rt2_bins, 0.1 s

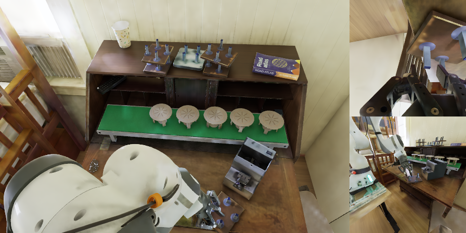R 213 -341 54, -32 -60 -74, 89 -46 -1, 40. Camera -18 -202 947, 64 -1 -77, -6 -100 -4

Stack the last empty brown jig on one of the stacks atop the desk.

0 127 127 126 128 128 128 137
